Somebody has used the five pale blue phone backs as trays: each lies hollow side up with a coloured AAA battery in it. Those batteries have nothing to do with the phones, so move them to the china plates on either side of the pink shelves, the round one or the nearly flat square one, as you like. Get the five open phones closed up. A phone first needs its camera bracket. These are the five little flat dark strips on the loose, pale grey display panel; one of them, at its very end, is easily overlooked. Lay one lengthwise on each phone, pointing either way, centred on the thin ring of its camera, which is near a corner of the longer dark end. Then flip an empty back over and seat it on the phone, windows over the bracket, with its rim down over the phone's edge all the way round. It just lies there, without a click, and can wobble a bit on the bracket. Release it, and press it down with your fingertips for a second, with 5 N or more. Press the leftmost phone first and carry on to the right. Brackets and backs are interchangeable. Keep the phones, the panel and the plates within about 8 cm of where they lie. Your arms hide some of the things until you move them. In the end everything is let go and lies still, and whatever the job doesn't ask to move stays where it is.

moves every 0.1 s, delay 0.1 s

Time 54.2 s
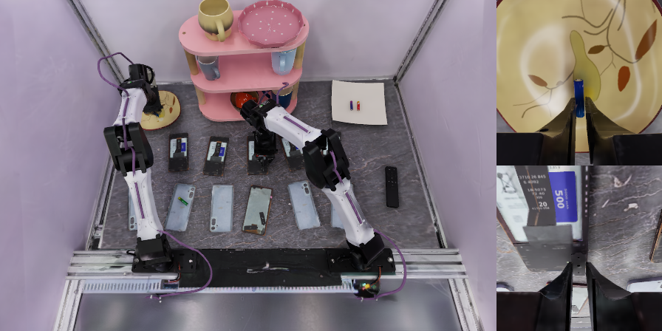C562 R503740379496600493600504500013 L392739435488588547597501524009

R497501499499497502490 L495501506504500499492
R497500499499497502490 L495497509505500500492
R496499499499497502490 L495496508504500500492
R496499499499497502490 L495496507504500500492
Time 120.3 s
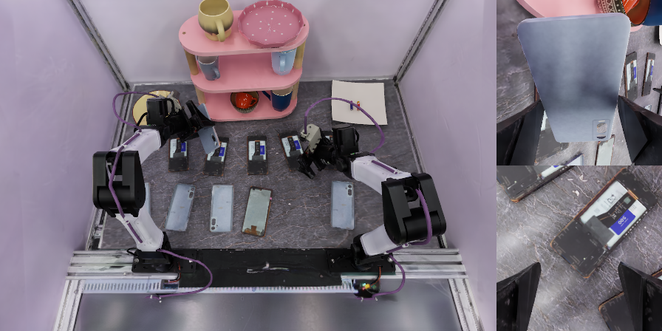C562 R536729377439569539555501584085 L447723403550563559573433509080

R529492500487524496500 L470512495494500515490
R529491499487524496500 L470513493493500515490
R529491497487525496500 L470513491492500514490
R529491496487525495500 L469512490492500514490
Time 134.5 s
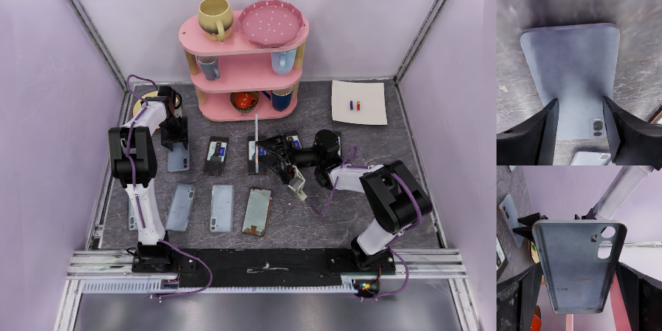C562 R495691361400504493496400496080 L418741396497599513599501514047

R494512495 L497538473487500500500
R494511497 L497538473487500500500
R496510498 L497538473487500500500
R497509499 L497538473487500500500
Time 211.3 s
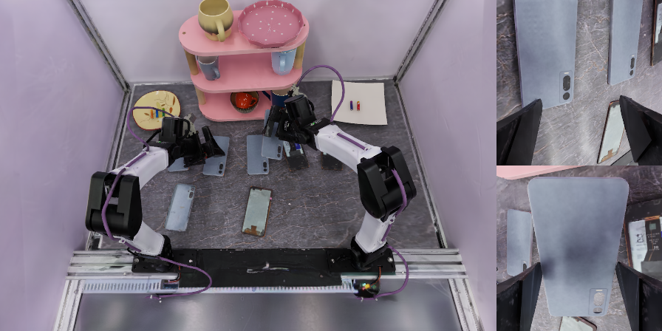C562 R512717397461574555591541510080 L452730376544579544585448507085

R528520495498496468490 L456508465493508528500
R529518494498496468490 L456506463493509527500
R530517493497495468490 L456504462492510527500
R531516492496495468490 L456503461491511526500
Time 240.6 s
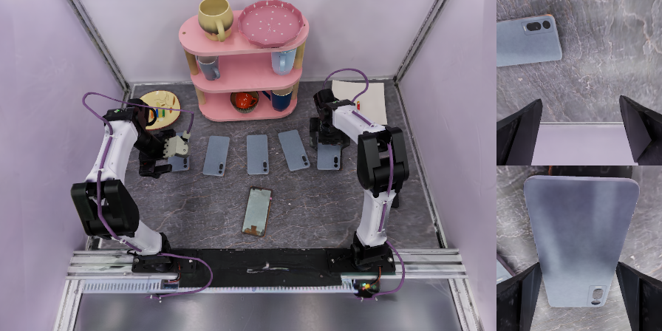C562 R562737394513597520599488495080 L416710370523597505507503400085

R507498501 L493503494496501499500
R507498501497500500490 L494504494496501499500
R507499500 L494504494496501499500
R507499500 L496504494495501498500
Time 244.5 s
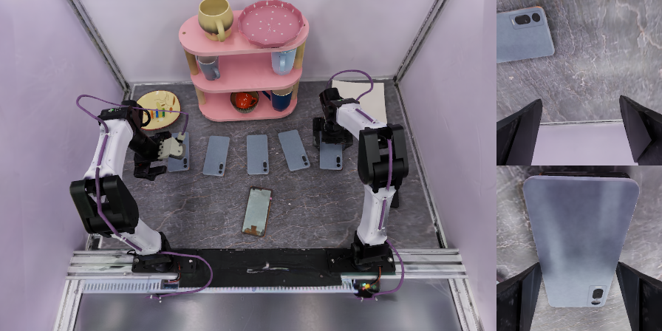C562 R564740395509598516600492496080 L413711368524597501506499400085

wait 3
R502501501
R503502502500500501490
R504502503499500502490
R506502504
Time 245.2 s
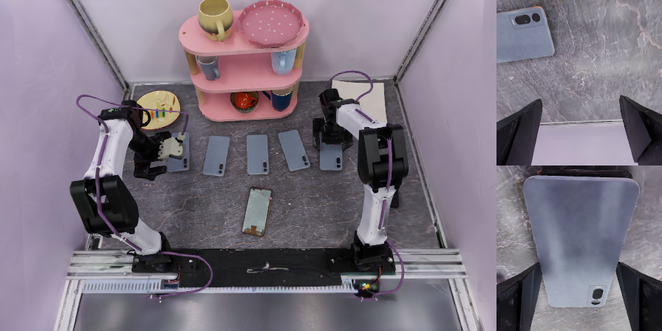C562 R564741395508598516600492497080 L413711368524597501506499400085

R506501504499501502490
R506499505499500502490
R504500505499500503490
R504500505499500504490
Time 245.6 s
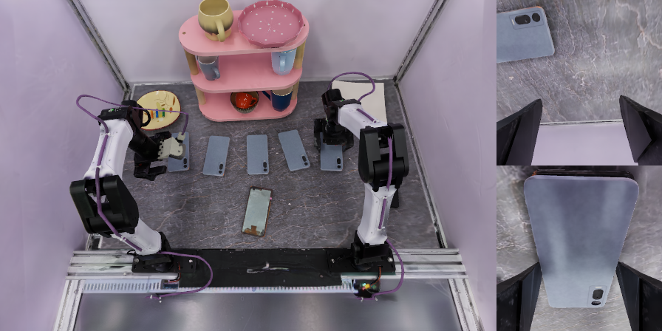C562 R565742395505599514600495497080 L413711368524597501506499400085

R504500505499500504490
R504500505498500505490
R504501505498500505490
R504501504498501505490
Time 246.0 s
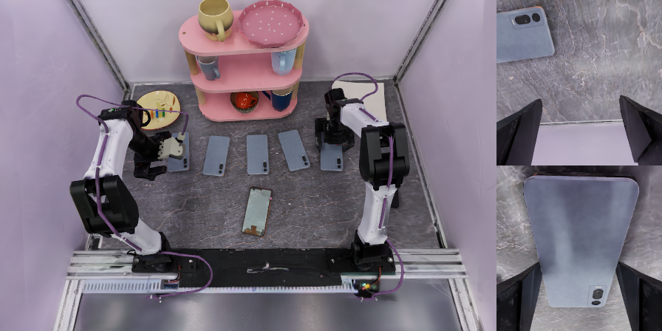C562 R565743395500599512600500497080 L413711368524597501506499400085

R503501503498501504490
R502500503498500503490
R502500503
R502500503
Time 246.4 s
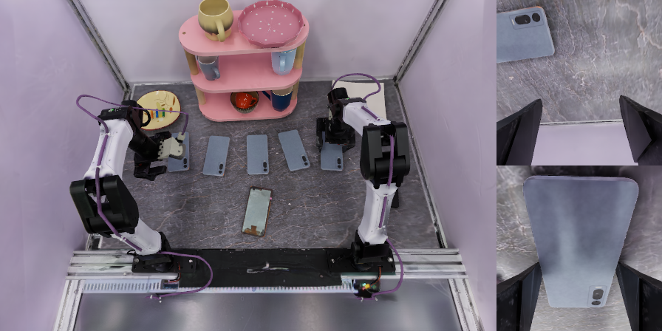C562 R565743395497599511600503497080 L413711368524597501506499400085

R502499503
R502499503
R502499502
R502499502
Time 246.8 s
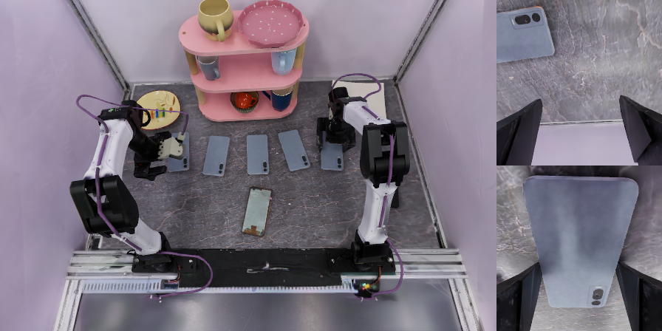C562 R565743396496599510600504497080 L413711368524597501506499400085

R501499502
R501499502
R501499502
R501499502
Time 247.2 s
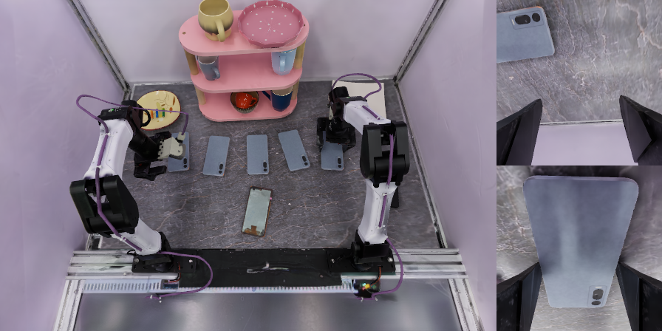C562 R565743396496599509600504497080 L413711368524597501506499400085

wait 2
R501500501501500500514
R501500500500500500506
R502489500500500500505
R501478499
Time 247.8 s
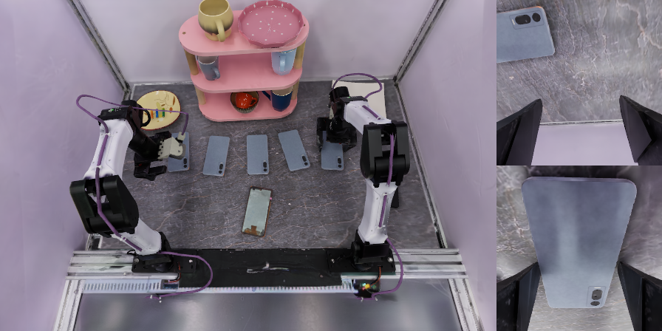C562 R566743396496599510600504497085 L413711368524597501506499400085

R499471500499500501500
R497467499497500501500
R497473495496500501500
R497481491496500501500
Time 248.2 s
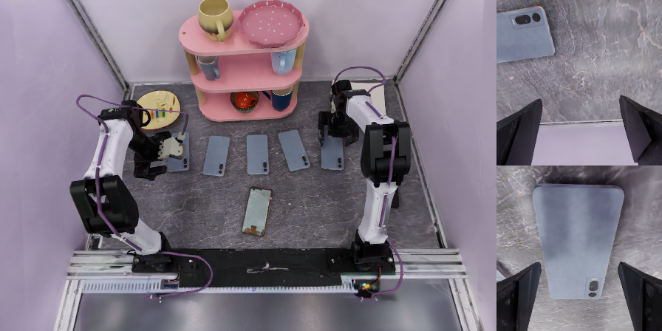C562 R566735400496599512600505497085 L413711368524597501506499400085

R497495486495500501462
R497502486495500501462
R497507489496500501473
R497513490496500501500
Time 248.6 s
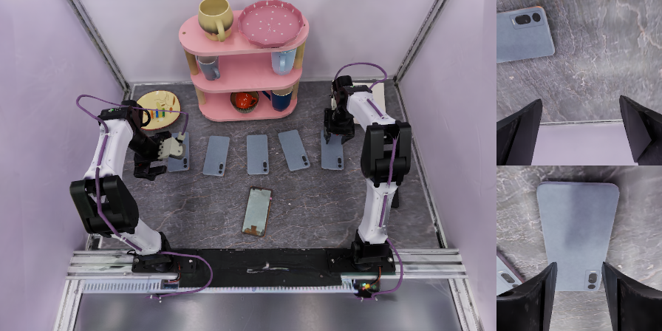C562 R566734399496599511600504497047 L413711368524597501506499400085

R497517490496500501500
R497520490497500501500
R497518491497500501500
R497514493
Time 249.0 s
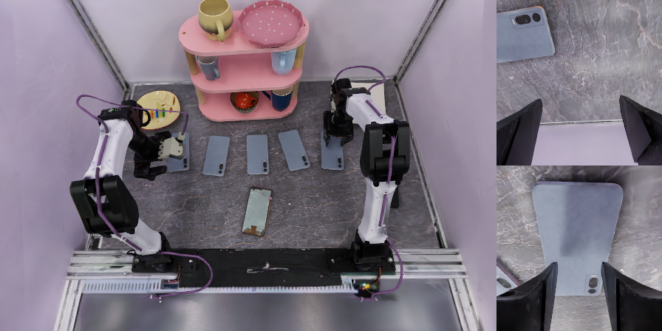C562 R566739398496600508600504497047 L413711368524597501506499400085

R496512495
R497512493
R497513492
R497513492
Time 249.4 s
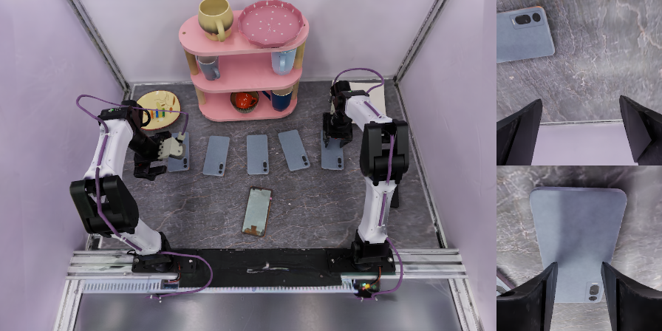C562 R566741398496599509600504497047 L413711368524597501506499400085

R497517488496500501500
R498520485494500501500
R498523482492500500500
R498523482492500500500
R498526480491500500500
R498528478490500500500
R498531476489500500500
R499533475488500500500
R499535473487500500500
R499537471487500500500
R499537472487500500500
R499537471487500500500
R499537472487500500500
R499537472487500500500
R499537472487500500500
R499537471487500500500
R499537472487500500500
R499537471487500500500
R499537472487500500500
R499537472487500500500
R499537472487500500500
R499537471487500500500
R499537471487500500500
R499537472487500500500
R499537471487500500500
R499537471487500500500
R499537472487500500500
R499537471487500500500
R498525478490500500500
R497514485494500501500
R497493489496500501500
R497472493498499501500
R496451487
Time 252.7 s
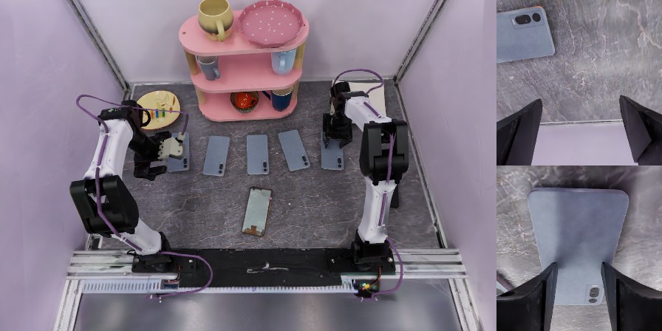C562 R566741398496600508600504497047 L413711368524597501506499400085

R496433483500500501500
R496430476500500501538
R496430470501500501538
R495441472501500501527
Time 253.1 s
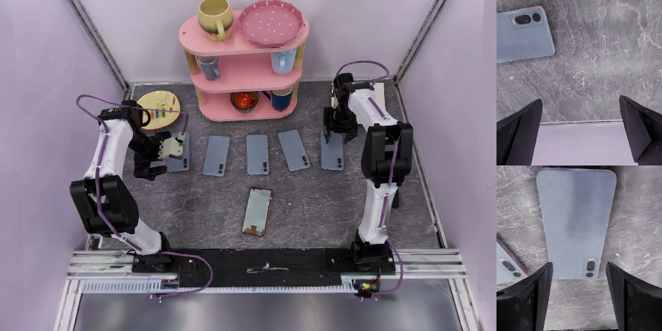C562 R567726396496600509600504497084 L413711368524597501506499400085

R495455475
R494468479
R494476483
R494480486
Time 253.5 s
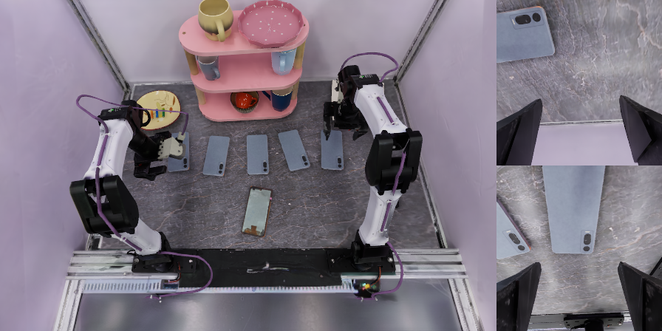C562 R567718392496600508600504497085 L413711368524597501506499400085

R494480489
R493481492
R493481493
R493481493
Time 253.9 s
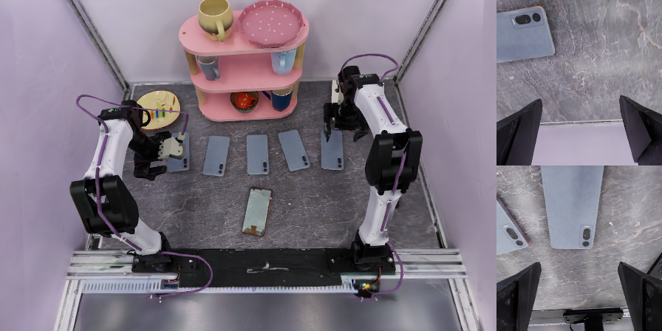C562 R567718391496600507600504497085 L413711368524597501506499400085

R493481493
R494483494
R495488496
R496496498
